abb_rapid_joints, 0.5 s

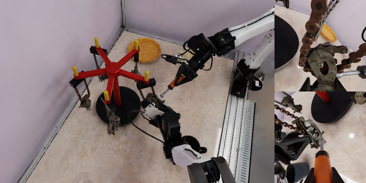R joints 34 80 54 -16 -17 39, 297 -134 167, 41 64 -65, 21 -76 -61, 24. L joints -51 115 57 43 1 -40, 345 -25 119, 59 -76 -27, -49 -60 63, 35. Camera 242 413 885, 23 -50 -83, -91 -41 0
T_ROB_R: MoveAbsJ [34.5,80.2,53.8,-16.2,-17.0,38.6], vmax, fine, tool0;
T_ROB_R: g_MoveTo 23.8;
T_ROB_L: MoveAbsJ [-50.8,115.3,57.2,42.9,1.2,-40.1], vmax, fine, tool0;
T_ROB_L: g_MoveTo 34.7;

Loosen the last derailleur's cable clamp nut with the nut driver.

T_ROB_R: MoveAbsJ [34.5,80.2,55.2,-15.0,-17.1,38.0], vmax, fine, tool0;
T_ROB_R: g_MoveTo 0.0;
T_ROB_L: MoveAbsJ [-50.8,115.3,57.1,43.0,1.1,-40.1], vmax, fine, tool0;
T_ROB_L: g_MoveTo 0.4;
